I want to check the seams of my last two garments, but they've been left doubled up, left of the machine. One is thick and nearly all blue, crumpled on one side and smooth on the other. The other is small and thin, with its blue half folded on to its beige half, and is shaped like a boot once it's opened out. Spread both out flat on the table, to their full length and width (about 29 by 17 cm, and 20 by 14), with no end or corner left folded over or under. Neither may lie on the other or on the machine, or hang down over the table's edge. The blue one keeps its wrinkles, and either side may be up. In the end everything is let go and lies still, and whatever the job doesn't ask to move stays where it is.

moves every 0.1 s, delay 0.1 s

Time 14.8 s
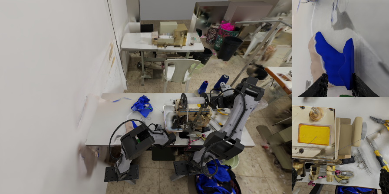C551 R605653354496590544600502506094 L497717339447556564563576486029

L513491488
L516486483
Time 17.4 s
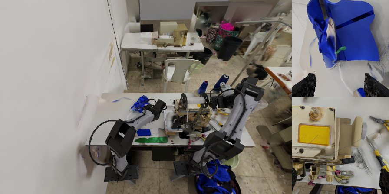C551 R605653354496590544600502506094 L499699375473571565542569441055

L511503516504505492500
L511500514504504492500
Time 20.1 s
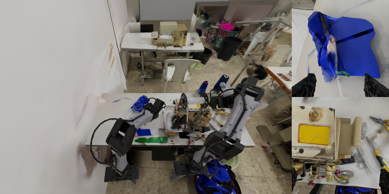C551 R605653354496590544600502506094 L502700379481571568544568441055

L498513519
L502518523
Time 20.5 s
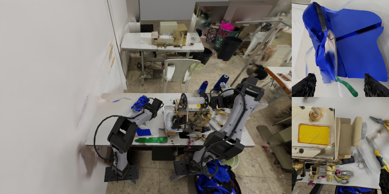C551 R605653354496590544600502506094 L498705382477572566544568441055

L508507523503500497485
L508506522503501497485
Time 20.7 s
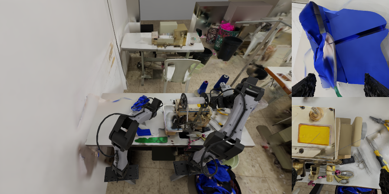C551 R605653354496590544600502506094 L497707384476572566544568442052

L508505518502501497492
L507501516502501498460
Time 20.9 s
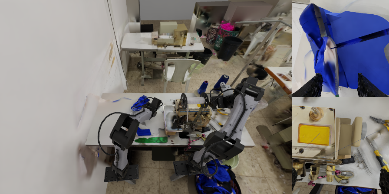C551 R605653354496590544600502506094 L497708386476571566545568442041

L508497514502502498460
L508495513502502498482
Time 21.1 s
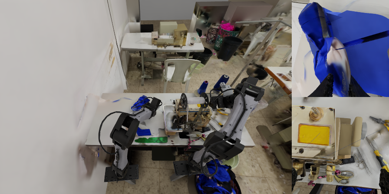C551 R605653354496590544600502506094 L497707388476570567545569444013

L506506503496503499491
L504504504497502499491
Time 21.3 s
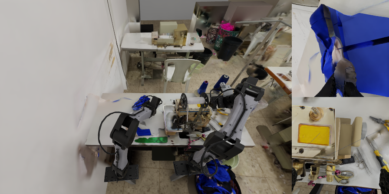C551 R605653354496590544600502506094 L497705389477569569545570445009

L503502504497501499491
L502500505
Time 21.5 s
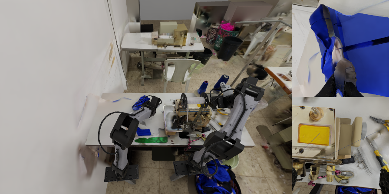C551 R605653354496590544600502506094 L497705389478569569545570444009

L501497506
L501498505
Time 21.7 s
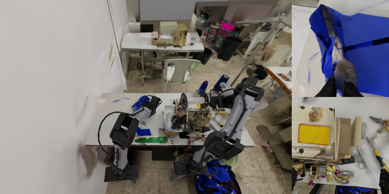C551 R605653354496590544600502506094 L497705390478570568546569444009

L502499505
L504499503
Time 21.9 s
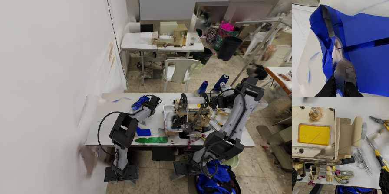C551 R605653354496590544600502506094 L496705390478570568546569444009

L505499503
L504499504
L505499504
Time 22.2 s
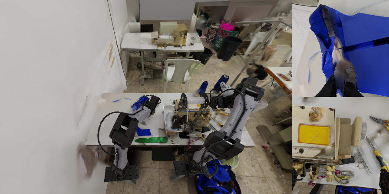C551 R605653354496590544600502506094 L496705390478570568546569443009

L504500503
L503504502
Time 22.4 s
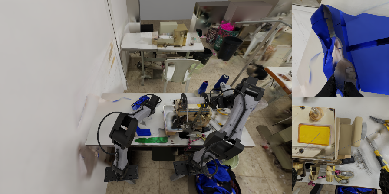C551 R605653354496590544600502506094 L497703391479570568546569444009

L501506500
L501505500
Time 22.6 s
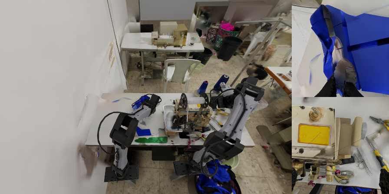C551 R605653354496590544600502506094 L497704391479571567546568443009

hold
hold
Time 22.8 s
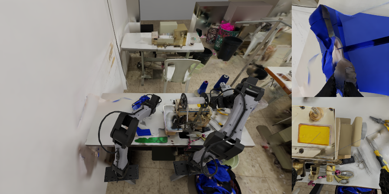C551 R605653354496590544600502506094 L497705391479571567546568442009

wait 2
L492493505496500494491
L485487511491500487491
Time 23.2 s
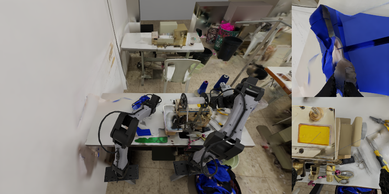C551 R605653354496590544600502506094 L497705391479572567546567442009

L478481515488500481491
L477481514485501479491
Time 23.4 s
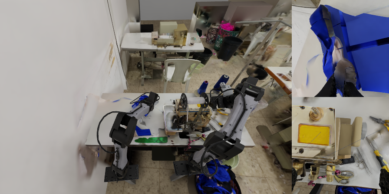C551 R605653354496590544600502506094 L493700395485576564553561441009

L481485507483503478491
L487487503481505477491
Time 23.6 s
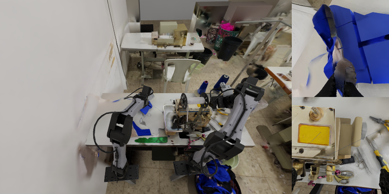C551 R605653354496590544600502506094 L487695400492580560560552439009

L488489501481505476491
L486488500482506475491
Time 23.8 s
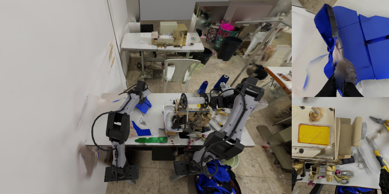C551 R605653354496590544600502506094 L484692402499583556564543437009

L482490501483506474491
L481490501483506473491
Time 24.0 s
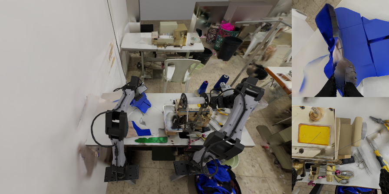C551 R605653354496590544600502506094 L479689405509586551569532435009

L482495501484503473491
L484500499484500473491
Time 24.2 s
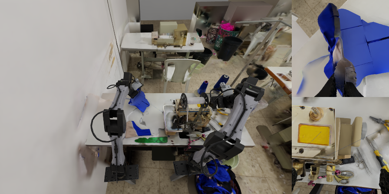C551 R605653354496590544600502506094 L471686409521586546573517434009

L487506494484496474491
L488508492485493474491
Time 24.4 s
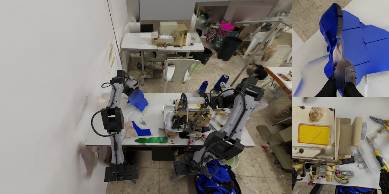C551 R605653354496590544600502506094 L468686410528586543575508435009

L488511490485490474491
L488511491486487474491
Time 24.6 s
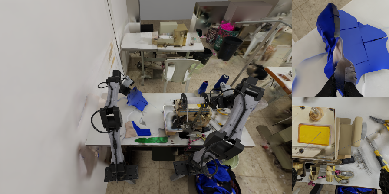C551 R605653354496590544600502506094 L463688410536585539579494439009

L488512491488485475491
L488513490489484475491
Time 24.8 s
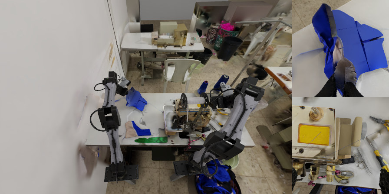C551 R605653354496590544600502506094 L458689409542583538583483446009

L490517488489483475491
L490515489492482476491
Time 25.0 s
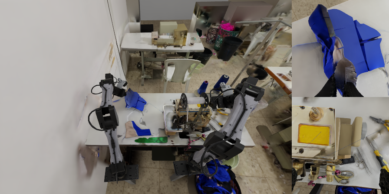C551 R605653354496590544600502506094 L455692408546581537584474453009

L492517485492481477491
L495518482492482477491
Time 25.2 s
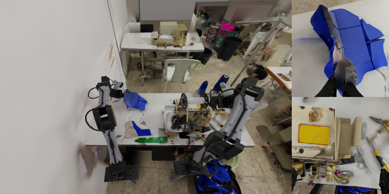C551 R605653354496590544600502506094 L451696407550578539586464463009

L496512484497482477491
L493503487502481478491
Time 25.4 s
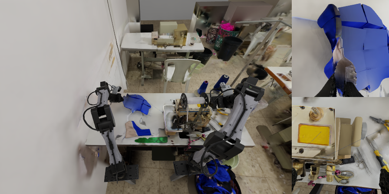C551 R605653354496590544600502506094 L450705402554576536584452476009

L492497490508481478491
L493493494510483479491
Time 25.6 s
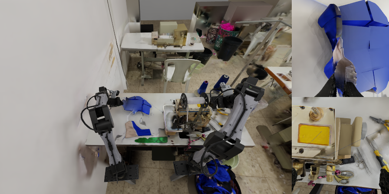C551 R605653354496590544600502506094 L448710398557573539581443487009

L497489500511488483491
L499489503512492485491
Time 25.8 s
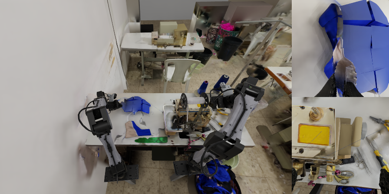C551 R605653354496590544600502506094 L445714395559566546576435496009

L500489503512494486491
L501491499510495487491
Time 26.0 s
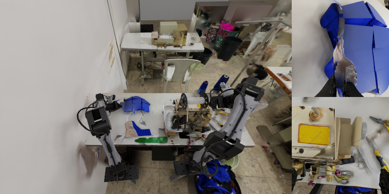C551 R605653354496590544600502506094 L445715395561561550572431497009

L501489499509496489491
L501490499507498491491
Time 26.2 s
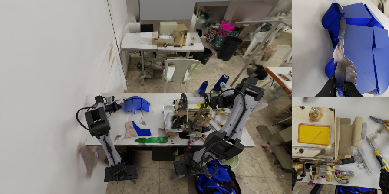C551 R605653354496590544600502506094 L445716395562558553569428497009

L501491499507499492491
L501494498506499492491
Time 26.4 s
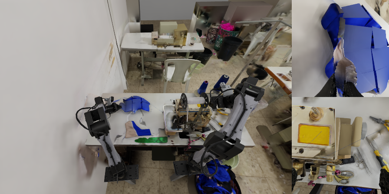C551 R605653354496590544600502506094 L444715395563554556567426496009

L502499496505500491491
L504502495504500491491
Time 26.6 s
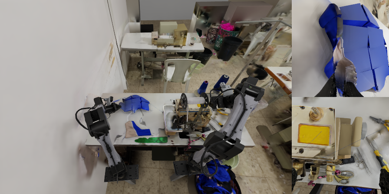C551 R605653354496590544600502506094 L443715395563553557566425496009

L504502495504501491491
L505504495502501492491
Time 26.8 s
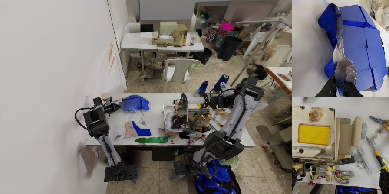C551 R605653354496590544600502506094 L443715396564550558565424495009

L506504495501501493491
L507503494501501495491
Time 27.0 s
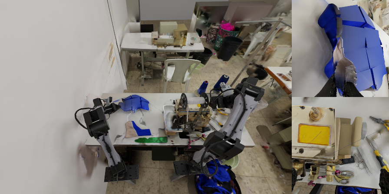C551 R605653354496590544600502506094 L442715396565549559563423495009

L507502494501501495491
L507502494501502495491
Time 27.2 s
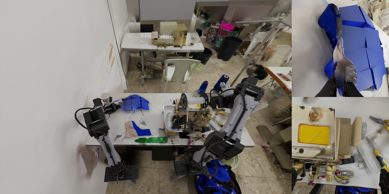C551 R605653354496590544600502506094 L443716396565548559563422495009

L505500495501501496491
L503499497501501497491
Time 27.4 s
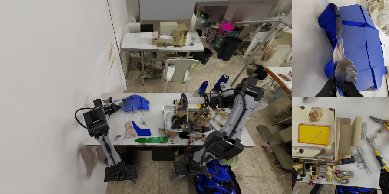C551 R605653354496590544600502506094 L444716395566546559561421493009

L502500498
hold
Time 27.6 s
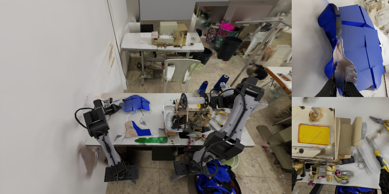C551 R605653354496590544600502506094 L444716394567545559560420493009

hold
hold
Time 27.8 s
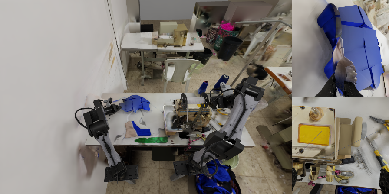C551 R605653354496590544600502506094 L444716394567545559560420493009

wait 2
L500501500500500500519
L500501500499500500519
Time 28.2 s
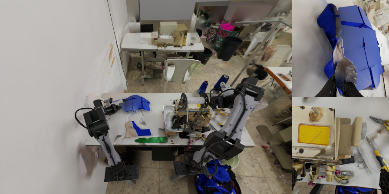C551 R605653354496590544600502506094 L444716394567545559559420493011

L500501500499500500515
hold
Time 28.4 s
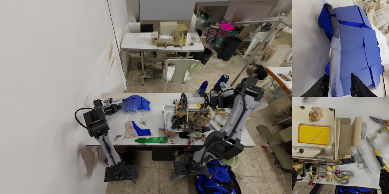C551 R605653354496590544600502506094 L444716394567545559559420493026

hold
hold
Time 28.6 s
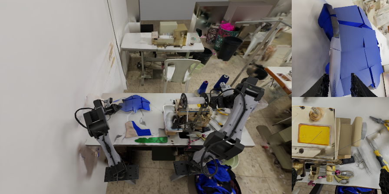C551 R605653354496590544600502506094 L444716394567545559559420493026

L498500498499500500509
L497498497499500500509
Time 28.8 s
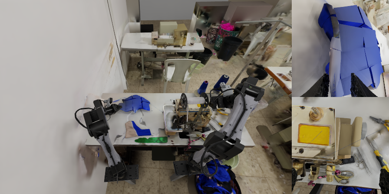C551 R605653354496590544600502506094 L444716394567545559559420493030

L490494492500500500505
L485489487
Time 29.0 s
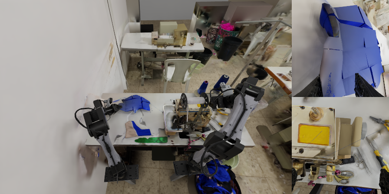C551 R605653354496590544600502506094 L444716394567545559559420493035

L484485485
L486481486
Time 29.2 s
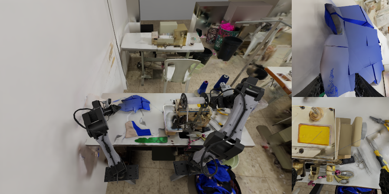C551 R605653354496590544600502506094 L440717391567545559559419496035

L494462492499502505500
L500443498498503509500
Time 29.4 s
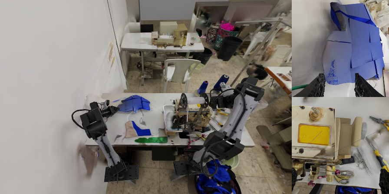C551 R605653354496590544600502506094 L439717389567546558558419497035

L503424493495503514512
L503416484492502518511
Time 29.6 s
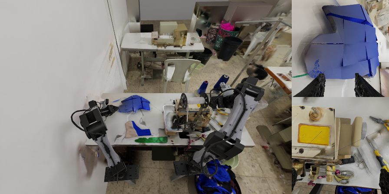C551 R605653354496590544600502506094 L437708390566549557561421499040

L507418472488502520519
L510426462484502519513
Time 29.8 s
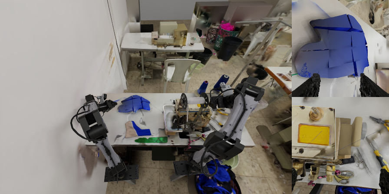C551 R605653354496590544600502506094 L436697390562554557566425499049

L509453465485501514507
L508477471488501510500
